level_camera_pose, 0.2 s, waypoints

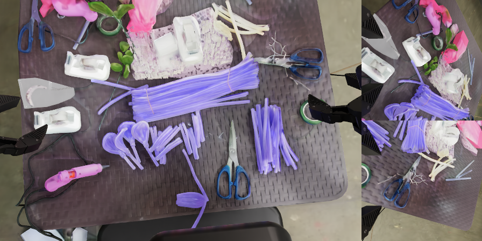R 311 942 243, -29 82 50, 87 1 49, 86. L -309 934 185, 47 75 47, 72 -1 -70, 79. Camera 1055, 0 98 18, 100 0 0
R578736311471582550587501549086 L423734296547575547572499430079

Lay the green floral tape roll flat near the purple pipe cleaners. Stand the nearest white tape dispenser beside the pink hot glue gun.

R578744307485596522584500554086 L427739297550584521539499408078
